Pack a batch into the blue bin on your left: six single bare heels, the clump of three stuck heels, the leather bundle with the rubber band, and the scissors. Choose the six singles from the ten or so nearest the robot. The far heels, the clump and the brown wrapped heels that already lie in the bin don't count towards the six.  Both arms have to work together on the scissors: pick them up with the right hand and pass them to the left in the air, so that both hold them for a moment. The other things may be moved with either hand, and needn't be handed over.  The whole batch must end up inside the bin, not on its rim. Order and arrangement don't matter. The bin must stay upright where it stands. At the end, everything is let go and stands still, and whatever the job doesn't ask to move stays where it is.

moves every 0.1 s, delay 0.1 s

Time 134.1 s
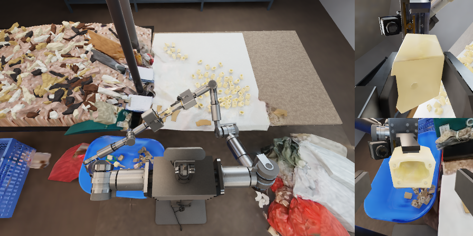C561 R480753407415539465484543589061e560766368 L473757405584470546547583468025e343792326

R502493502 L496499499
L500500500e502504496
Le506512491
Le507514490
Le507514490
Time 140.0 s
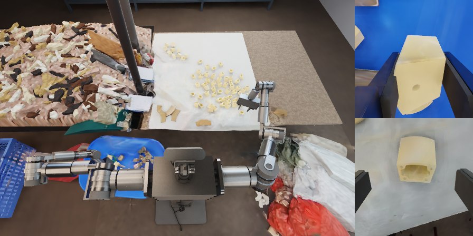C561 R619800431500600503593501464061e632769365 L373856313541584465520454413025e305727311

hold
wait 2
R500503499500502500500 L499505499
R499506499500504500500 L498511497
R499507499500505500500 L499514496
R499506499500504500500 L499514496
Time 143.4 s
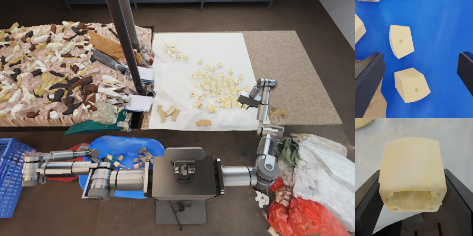C561 R616793431499600502592502461034e627766369 L370854313542584465520454414051e305724310

R443499510502478511490e469502510
R431498509502475513490e462503511
R421497507503472514490e456503510
R413495503504469516490e452502509
R407492498505467518490e449502506
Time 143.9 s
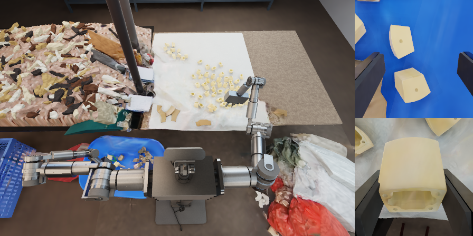C561 R584792434477597501597523506034e609767373 L370854313542584465520454414051e305724310

R403489493506466519490e446501504
R401486487507466520490e444500501
R402484480507466521490e444499498
R405482475508467522490e446498495
R410480471508469522490e448497492
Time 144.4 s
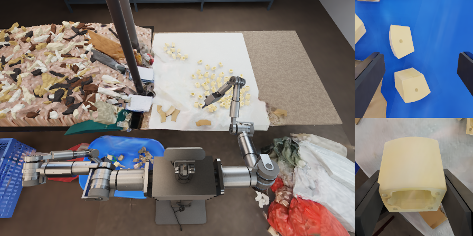C561 R535785428447584488561548564034e583767374 L370854313542584465520454414051e305724310

R416479468507472521490e451496490
R424478467507475520490e455495489
R434478467507478518490e460495488
R445480469505482516490e466496488
R456484473504486514490e473496490
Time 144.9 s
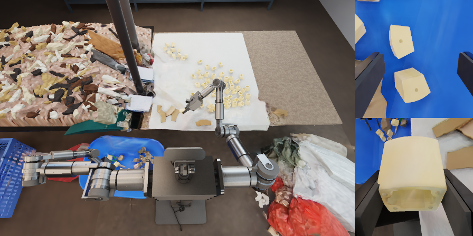C561 R497775412430565468506549587034e561765369 L370854313542584465520454414051e305724310

R468488480503489510490e480497492
R482493488502494506490e489497496
R493496495500498502490e495499498
R498499499
hold
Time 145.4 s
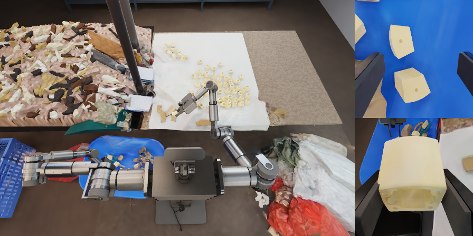C561 R486771404427557461489546588034e553764365 L370854313542584465520454414051e305724310

hold
hold
L504501503501501499500e500503499
L518502512505502495500e500510498
L536502525510503489500e500519496
L553501538515504484500e500529495
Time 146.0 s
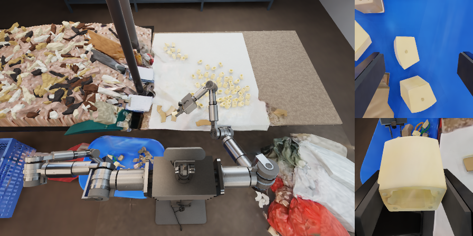C561 R486771404427556461488546588034e553764365 L375855317545583468516457411051e306727310

L569497550520505480500e502538495
L580488560525505477500e506546497
L589477568528505475500e510551499
L593465572531505475500e515556503
L595450575534504475500e521557508
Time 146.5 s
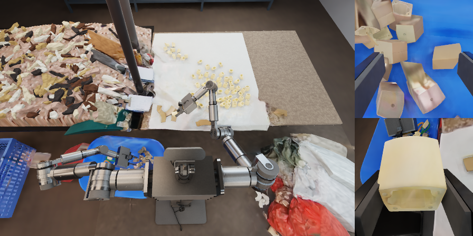C561 R486771404427556461488546588034e553764365 L412848346573569496497498400051e309748309

L593437574535503475500e526556513
L588425571536502476500e532555518
L581417565535500478500e536551522
L572412556533499479500e539545524
L562411547531498481500e540538526
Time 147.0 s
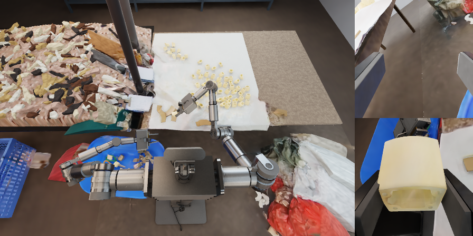C561 R486771404427556461488546588034e553764365 L455814383593526525505560421051e323774316

L551415539527496484500e539531525
L540423529522496486500e536524523
L531435520518497489500e531518520
L521451514513497492500e524512515
L513470507508499495500e515507509
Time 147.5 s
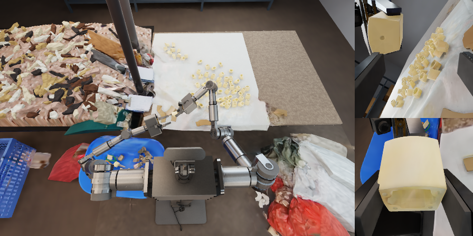C561 R486771404427556461488546588034e553764365 L476777400593491536526585454052e339788327

L505488503503500498500e506503504
L501497501
hold
hold
hold
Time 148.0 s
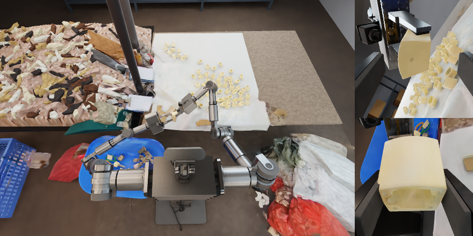C561 R486771404427556461488546588034e553764365 L479771401592486536529586458052e343789329

L505499503
L510498506
L513497507
L513497506
Re510505503 L513496506
Re511505504 L510497505
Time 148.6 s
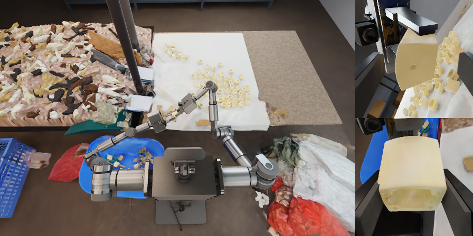C561 R485770403427556460488546588034e553764365 L483771404592487536529586458052e345787335

R503503501 L505498502500500500465
L502499501500500500465
L500500500500500500482
L500500500500500500491
L500500500500500500491
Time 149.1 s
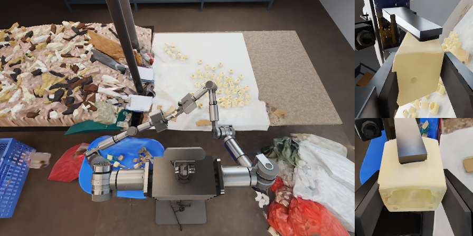C561 R486771404427556461489546588034e555765366 L486770405592487536529586458026e346786338

L500500500500500500491
R500500500500500500515
R500500500500500500515
R500500500500500500506
hold
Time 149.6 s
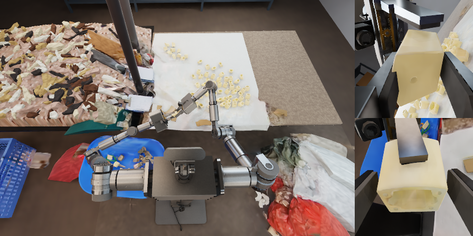C561 R486771404427556461488546588048e556765366 L486770405592487536529586458026e345786338

hold
hold
R502487501500500500512 L495492497
R504474502500500500512 L489485494
R506461504 L484479492
R508455504501501502500 L481476491
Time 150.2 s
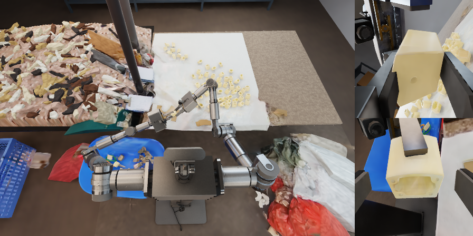C561 R487764404428556461488547588060e555762368 L483766404592486536529586458026e342782339

R505472503e493485502 L488485495
R501491501e494495499 L495496499
R498498498
hold
hold
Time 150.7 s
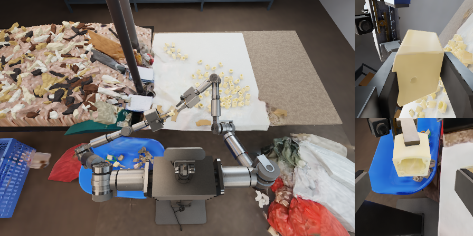C561 R489754406426556462489545588060e554756370 L479761402592486536529586459026e336774340

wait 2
L500503498e500502498
L499512494497502502490e498502496
L498525487492505504490e494498494
L494537482489507507490e490497490
L490548475486508509490e487496487
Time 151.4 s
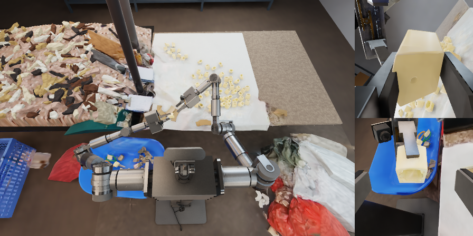C561 R489754406426556462489545588060e554756370 L478767398595492532523584450026e334774338

L485558469483509512490e484493486
L479567463479509514490e483491485
L472573458477509517490e482490483
L463578452474508519490e481488482
L454578448473506521490e480486482
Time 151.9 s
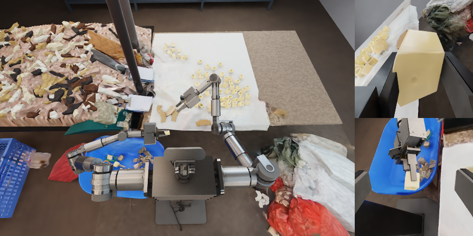C561 R489754406426556462489545588060e554756370 L469800378596524511494560421025e326770330

L445578443471505524490e481484482
L436573440471504526490e482483483
L429566439472502527490e483482483
L423559439473500528490e484481484
L420550440474499529490e485481486
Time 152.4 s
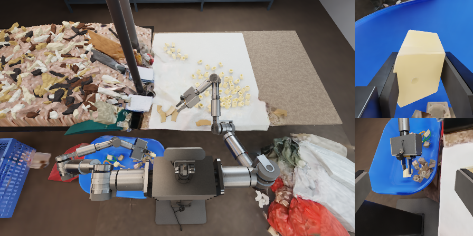C561 R489754406426556462489545588060e554756370 L438837347576562481473502404025e317762322

L420539444477498529490e487481488
L423528449480498527490e489482489
L429520454482498525490e491483491
L437513462486497522490e492485493
L449507470490498518490e494487494
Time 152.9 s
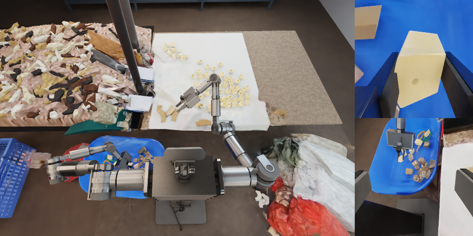C561 R489754406426556462489545588060e554756370 L400854320542578454488454412025e312753316

L461503477492499514490e496491496
L478501487495499508490e498495498
L492501496499499503490e499498499
L498501499
hold
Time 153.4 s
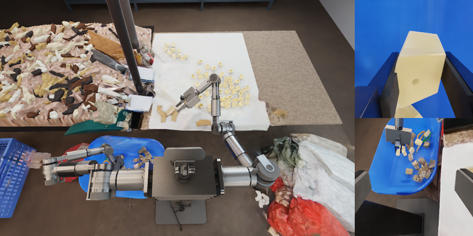C561 R489754406426556462489545588060e554756370 L386856311529580447499445417025e310750314

hold
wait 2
R501502502501500499500e500500500
R504508505504500498500e501501500
R507515509507500496500e503503501
R511523514510499494500e505504501
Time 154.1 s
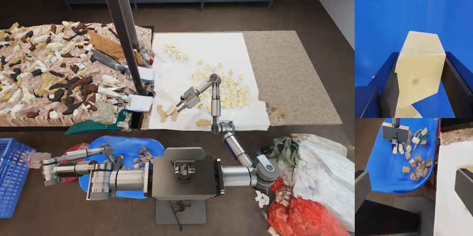C561 R490756407427558464489542590060e554756370 L386856311529580447499445417025e310750314

R516529518513498492500e506504501
R522534522515497489500e507505502
R528537524516496487500e509506502
R534538526517495486500e510508501
R540539527517493484500e510509501
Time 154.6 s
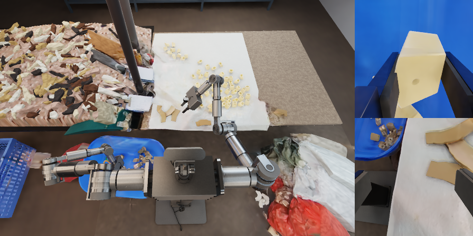C561 R500773417442578478488518598060e557758370 L386856311529580447499445417025e310750314

R545538527517492482500e510508501
R550534527516491481500e510509500
R554531525514490480500e511509500
R556527523512489480500e511509501
R557522521511489480500e511508500
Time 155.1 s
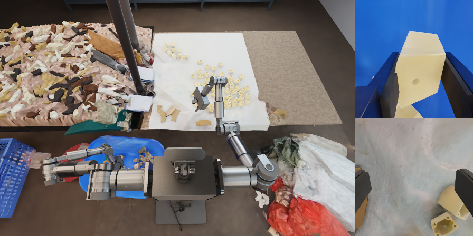C561 R525791432474596498471494596060e562762371 L386856311529580447499445417025e310750314

R555516518509489480500e510508500
R552512515506490481500e510506500
R548508512504491483500e509505500
R542504509503492485500e508505500
R533502507502494487500e506505500
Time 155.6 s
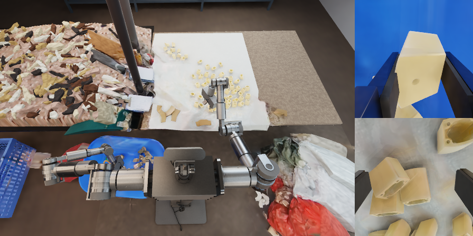C561 R552798441506599509450495587060e567766371 L386856311529580447499445417025e310750314

R524501505502496491500e504503500
R514500502501497495500e503503499
R506501501e501501500
hold
hold
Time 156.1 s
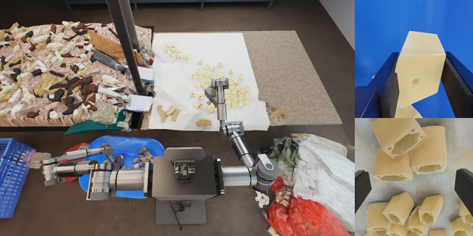C561 R561799443517598512445499584060e569767371 L386856311529580447499445417025e310750314

hold
hold
R501503500500500500520 L500505499
R502506499500500500520 L500511497
R503508499500499500506 L500514495
R503508499 L501514495e504521487
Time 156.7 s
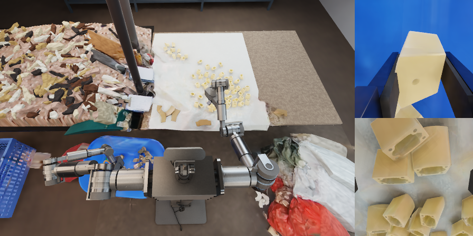C561 R562800442517598512445499583081e569768370 L386858311529580447500445416025e310751314

R502506499 L501511496e503523483
R502509501 L503510495
R502513503 L501508497
R502515502 L500507499
R502514502 L500507500e504515491
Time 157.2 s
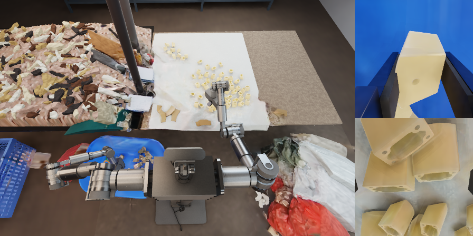C561 R563805443517598513444499583081e570771369 L386863309529580447500445417025e312758309

R502514502 L501508500e505516489
R502510501 L503506498
R501508500 L501505499
R501508501 L500506500
R501505501499500500480 L500504500499500500520
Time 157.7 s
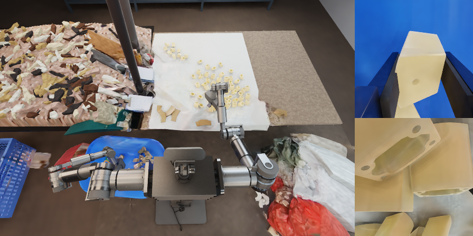C561 R563810444517598513444499583081e570773368 L386867309529580447500445417025e313762306

R501501500499500500480 L500502500499500500520
R500500500500500500490 L500501500500500500508
R500500500500500500491
R500500500500500500491
hold
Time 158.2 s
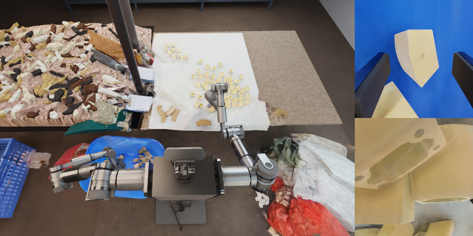C561 R563812444517598512444500583071e570772368 L386868309529579446500444417044e313763307

R501488500 L498489505
R500476500 L495479510
R500458501 L495468509501500500508
R500446501 L498461504501500500508
R500464503 L498476501
R499487503 L497494501
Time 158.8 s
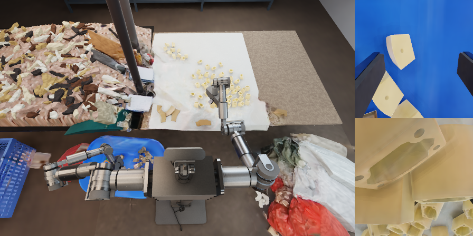C561 R564795444517598511444500583071e570766372 L385855311530579446499444417051e310755308

hold
hold
hold
R494501502502500501490e499502499
R477501508507500504490e495507495
R454500514513499509490e491512491
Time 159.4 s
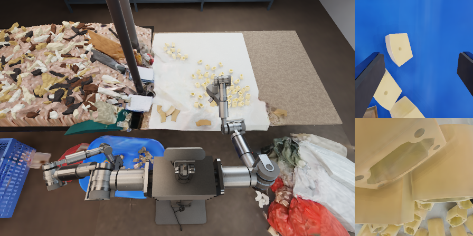C561 R562793445516598515445496583071e570765373 L385854312529579447499444417051e310753308

R429497515517498515490e487518487
R408492510519498520490e484521483
R391484499518497526490e482523480
R380474482516495531490e481524477
R378465465512494534490e481524476
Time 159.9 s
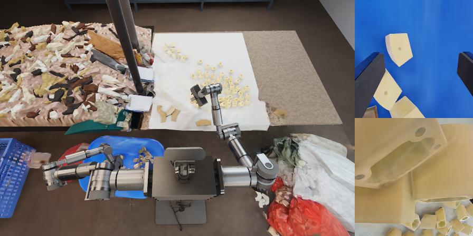C561 R517787449479587544454451574071e563774365 L385854312529579447499444417051e310753308

R384459449507493535490e482521476
R398455440502492533490e483518478
R418457439499492528490e486514481
R442465448498493522490e489511485
R467479466498495513490e494507490
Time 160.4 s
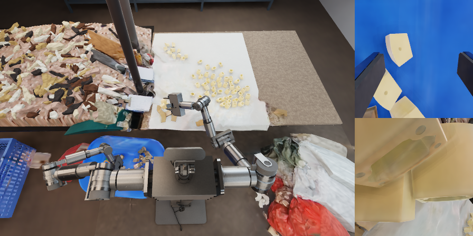C561 R465765422430556544484427567071e556783355 L385854312529579447499444417051e310753308

R488493486499498504490e497502496
R498499497
hold
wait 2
L508499503500498499500e501504500
L530495510499491496500e504511499
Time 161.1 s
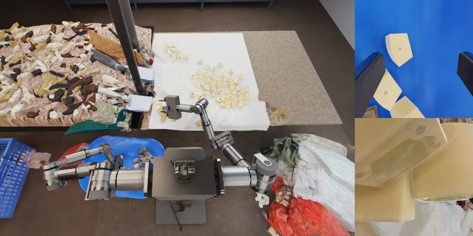C561 R460761416425551541487427567071e554784353 L385854312530579447499444417051e310754308

L557489520497481490500e507519498
L581478532495472485500e510527496
L596464545491465482500e514534495
L603447557487462477500e519540495
L600429568482460473500e523544494
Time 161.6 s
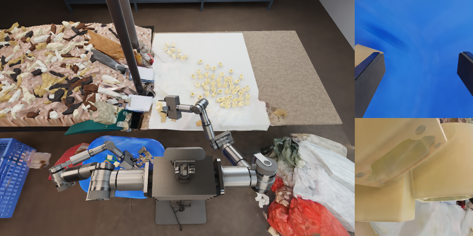C561 R460761416425551541487427567071e554784353 L422841329569562463523433430051e315766306

L587413577476460470500e527545493
L568402583472462467500e530544492
L545398585470465465500e533542491
L522400581469471464500e534539491
L502410574470477464500e534535493
